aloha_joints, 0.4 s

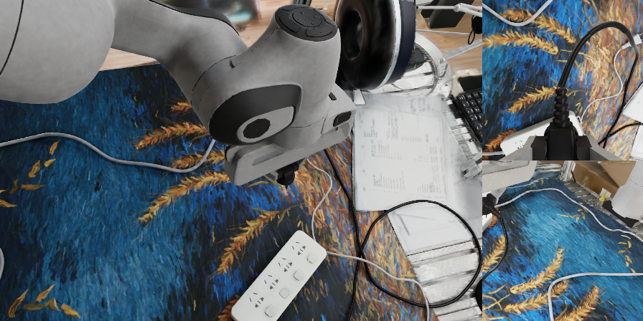R joints -10 31 13 -102 -21 133 -44, 667 -6 207, 5 -15 -99, 97 24 2, 20. Camera 481 -280 820, 17 43 -88, 97 -23 8
[-0.182, 0.538, 0.224, -1.777, -0.361, 2.318, -0.770, 0.26]

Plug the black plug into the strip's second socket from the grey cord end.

[-0.336, 0.511, 0.275, -1.847, -0.301, 2.372, -1.100, 0.01]
